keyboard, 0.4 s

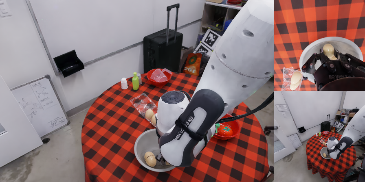R 89 691 403, 0 100 0, -60 0 -80, 46. Camera 721, -3 63 78, 100 4 0

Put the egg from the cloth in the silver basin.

> r1 x39
